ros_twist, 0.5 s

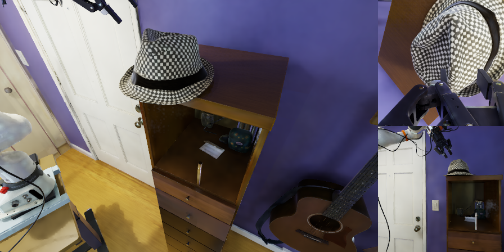R 436 -389 154, 49 -33 -81, -67 45 -59, 44. Camera 255 -813 202, 50 59 -64, 76 -65 1

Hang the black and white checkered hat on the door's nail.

twist: {linear: {x: 0.041, y: -0.032, z: -0.076}, angular: {x: 0.00, y: 0.00, z: 0.03}}
gripper: {position: 0.044}
